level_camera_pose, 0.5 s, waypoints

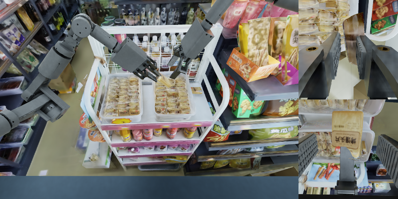R 91 388 458, -43 90 -1, 3 1 -100, 67. L 30 421 456, 70 71 3, 71 -70 4, 17. Base. Head 0 52. Camera 666, 0 79 62, 100 0 0
R523597364457590499503501400067 L507605364570571503571430504017 B500500500 E500500

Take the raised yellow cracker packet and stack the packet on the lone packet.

R515611364457590499504501400069 L507605364570571503571430503015
